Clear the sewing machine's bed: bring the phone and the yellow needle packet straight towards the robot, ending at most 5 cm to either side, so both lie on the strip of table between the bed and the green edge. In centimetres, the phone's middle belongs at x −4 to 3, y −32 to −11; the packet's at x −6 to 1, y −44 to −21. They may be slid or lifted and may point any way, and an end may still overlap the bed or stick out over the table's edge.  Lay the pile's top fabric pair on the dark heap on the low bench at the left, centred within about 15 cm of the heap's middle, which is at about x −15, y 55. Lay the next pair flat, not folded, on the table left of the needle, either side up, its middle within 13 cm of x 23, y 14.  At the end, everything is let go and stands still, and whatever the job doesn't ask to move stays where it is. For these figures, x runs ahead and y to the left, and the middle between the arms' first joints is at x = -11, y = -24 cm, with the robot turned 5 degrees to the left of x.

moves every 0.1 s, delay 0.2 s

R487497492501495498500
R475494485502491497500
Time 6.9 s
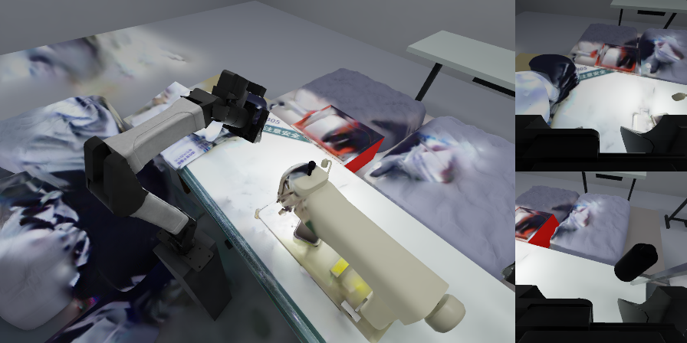C550 R641631282543571556579500439074 L497628395545566560579501438074

R464493477502487495500
R469503481499488498500
R465513481495486500500
R463520479492485501500
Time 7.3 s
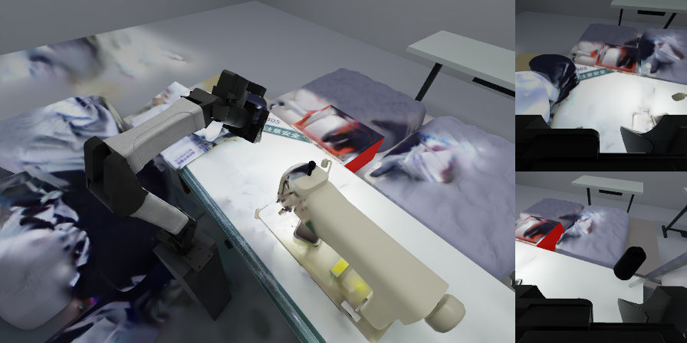C550 R637623279546562564582498443074 L497628395545566560579501438074

R454523473491483501500
R463521476491486501500
R463519475492486501500
R463522475491485501500
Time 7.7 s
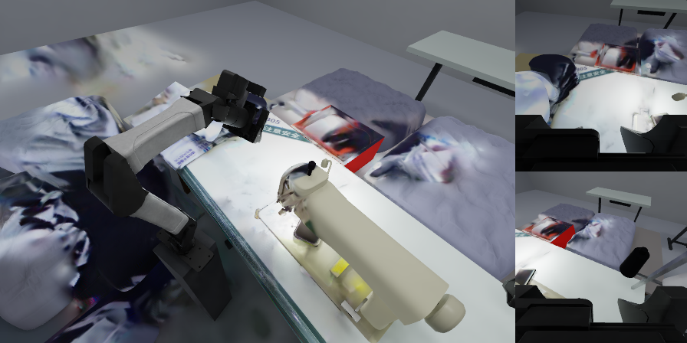C550 R628620274541557571588495453074 L497628395545566560579501438074

R456523471490483500500
R465524476490487501500
R464525478490487501500
R463528478489486500500
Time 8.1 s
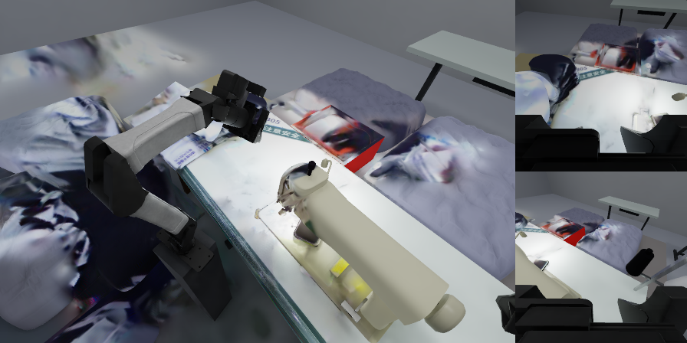C550 R617616268535552578593491464074 L497628395545566560579501438074

R459530477488485499500
R460533477489492500500
R463536479491500501500
R468539482491507503500
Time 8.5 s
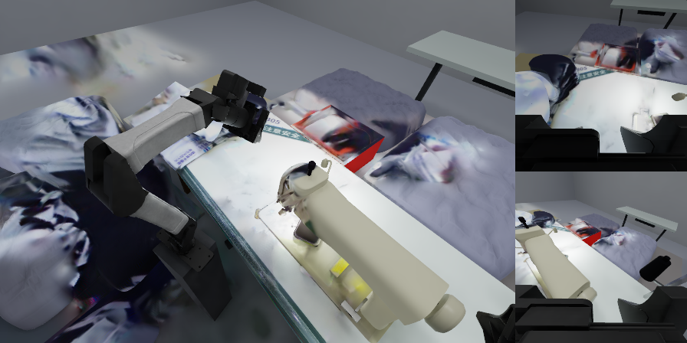C550 R603615264520548586598488484074 L497628395545566560579501438074

R478542486492515502500
R488540492495522501500
R489540498497524499500
R500533500498522496500
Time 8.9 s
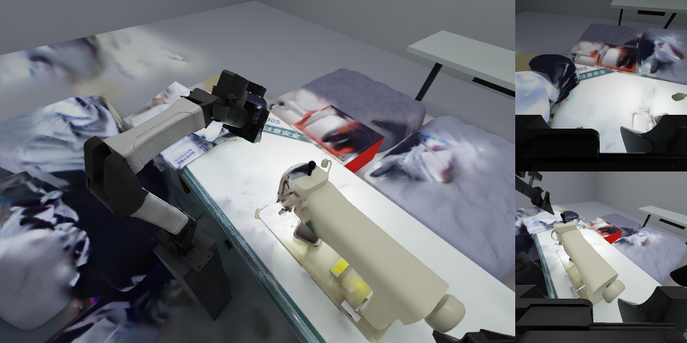C550 R584620260503550587600496499074 L497628395545566560579501438074

R497530503500519496500
R493529505503517497500
R480532506503513497500
R486529504501510495500
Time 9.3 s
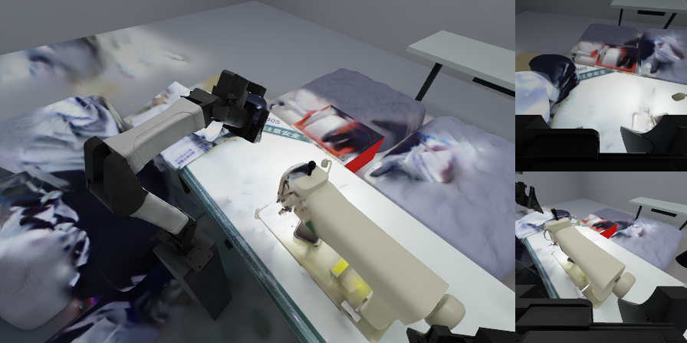C550 R577627261512551585599501486074 L497628395545566560579501438074

R488528509502510495500
R488527513504510496500
R480530516505508496500
R482523513504506497500
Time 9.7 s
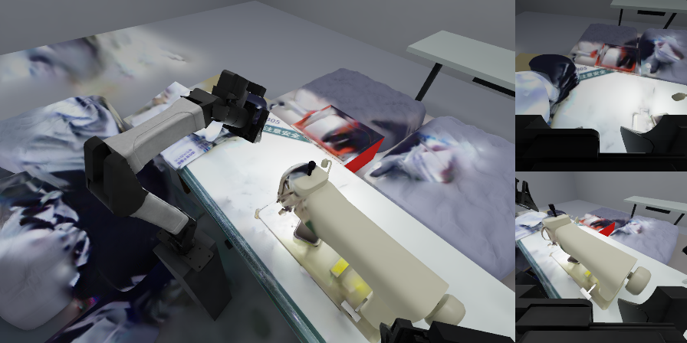C550 R569633263518550585598501478074 L497628395545566560579501438074

R480525518504506497500
R480525523505507497500
R478527528506507497500
R486524521504506496500
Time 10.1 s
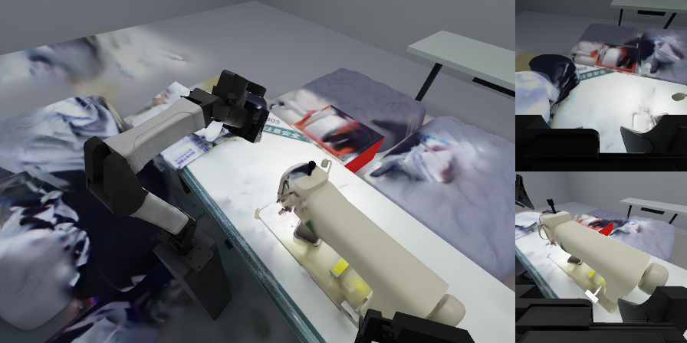C550 R562639268523548585596499474074 L497628395545566560579501438074

R488524523505507497500
R488524525505507497500
R484529531505508496500
R489523523504507496500
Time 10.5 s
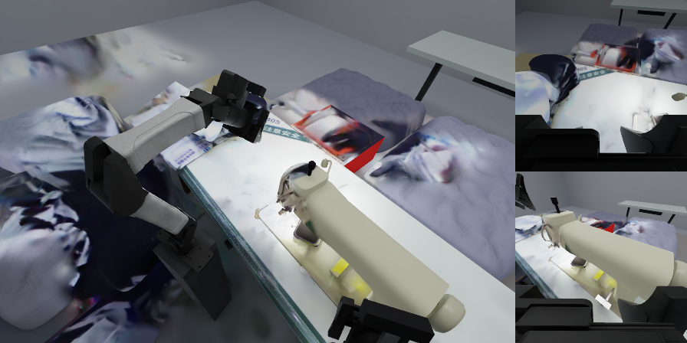C550 R554645275527545585595500470074 L497628395545566560579501438074

R486519525505507497500
R483516528506507499500
R480517532506508499500
R486516526505507499500
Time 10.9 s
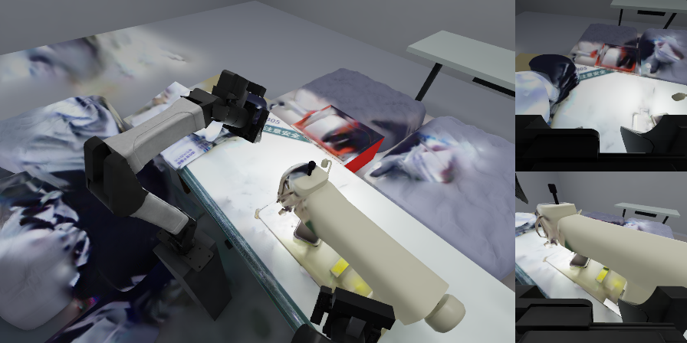C550 R549653281533543584594497465074 L497628395545566560579501438074

R489514522505506498500
R492512519505505498500
R493512518504505497500
R496513516503505497500
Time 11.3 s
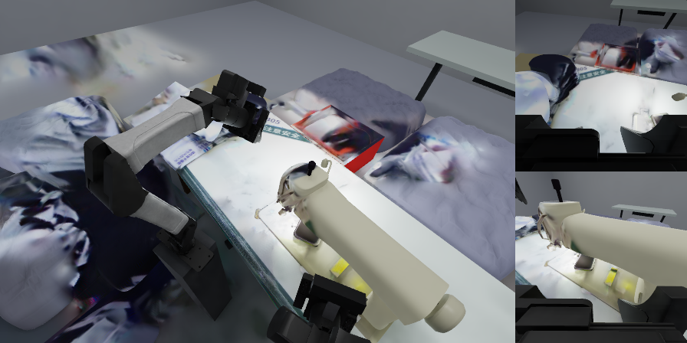C550 R543657288537540584592499461074 L497628395545566560579501438074

R498511514503505497500
R500511512503505497500
R501510510502504496500
R501511509502504496500
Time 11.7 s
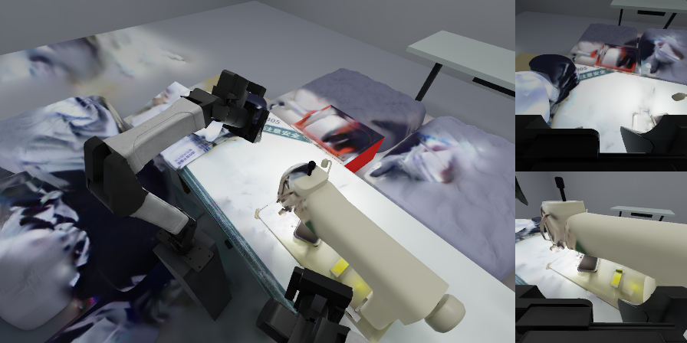C550 R539659292539538584591500458074 L497628395545566560579501438074

R502511509502504496500
R502511509502504496500
R504510507501503496500
R506509505501503496500
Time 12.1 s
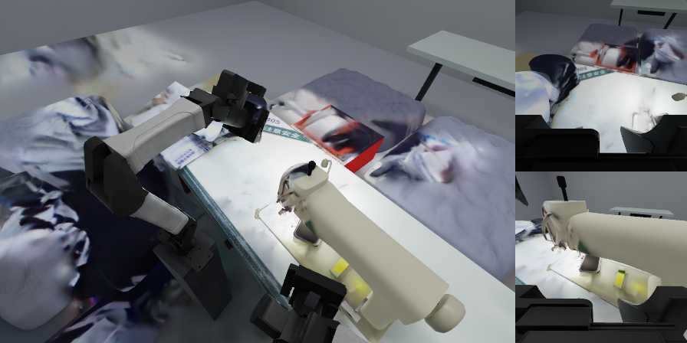C550 R537660294540537584590501457074 L497628395545566560579501438074

R507508504501503496500
R507507504501503496500
R507508503500503496500
R507508503500502496500
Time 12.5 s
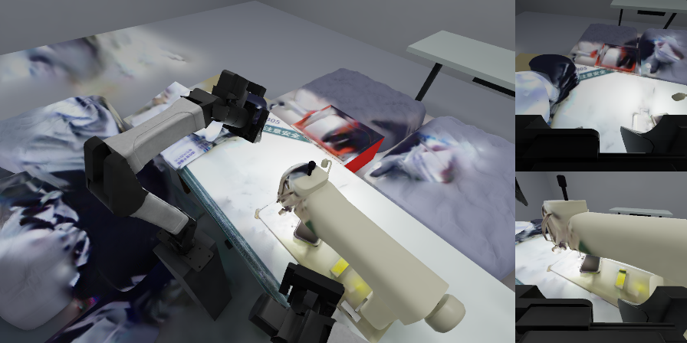C550 R536661295540537584590501456074 L497628395545566560579501438074

R507507502500502496500
R505504500500501497500
R503503499
R502502499
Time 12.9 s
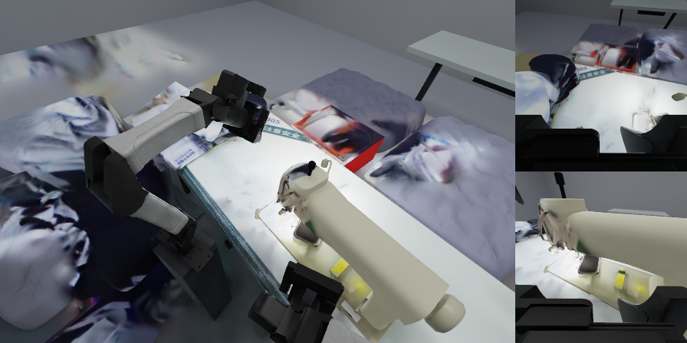C550 R537662296543535583589499455074 L497628395545566560579501438074

R502502499
R502502498
R502502498
R502502498
R501502498
R501502498
R502502498
R502502499
R501502499
hold
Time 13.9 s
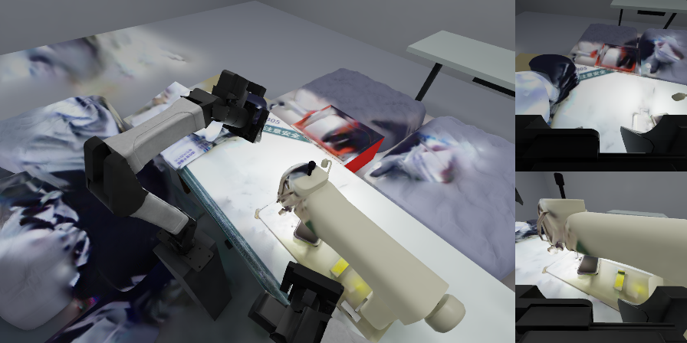C550 R538662296543535583589499454074 L497628395545566560579501438074

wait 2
R503506513503503499494
R507511527507506499494
R508513531509507498500
R509512536511507498496
